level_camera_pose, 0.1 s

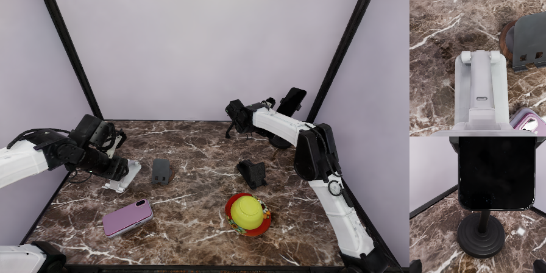R 281 508 675, 75 37 56, 63 -9 -77, 94. L -282 506 416, 11 87 47, 96 3 -28, 65. Camera 660, 1 65 76, 100 -1 0
R570627419575537556563491423094 L430626354511587547596503472065

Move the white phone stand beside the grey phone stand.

R572624418579528554558490419095 L424631363506585552599502486024
